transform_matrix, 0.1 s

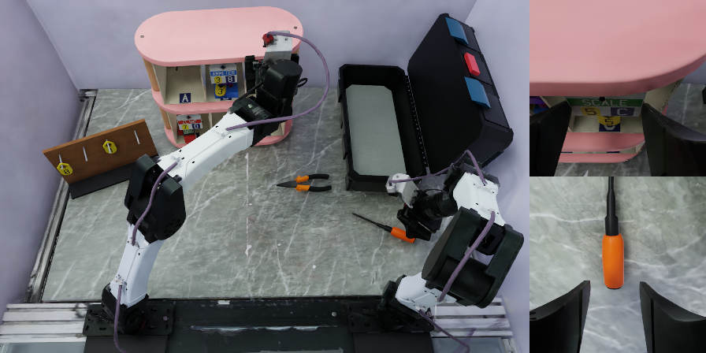R 212 -383 65, 19 37 -91, 88 -47 -1, 44. L 517 -20 295, 98 9 -17, 9 -100 -1, 64. Camera -185 13 961, 52 -3 -85, -2 -100 2
right matrix: 0.429 0.883 0.188 0.212 0.801 -0.469 0.373 -0.383 0.418 -0.010 -0.908 0.065; gripper: 0.044
left matrix: 0.170 0.087 0.982 0.517 0.004 -0.996 0.088 -0.020 0.985 -0.011 -0.169 0.295; gripper: 0.064

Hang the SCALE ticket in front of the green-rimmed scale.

right matrix: 0.414 0.888 0.201 0.218 0.808 -0.460 0.368 -0.381 0.419 0.010 -0.908 0.052
left gripper: 0.023
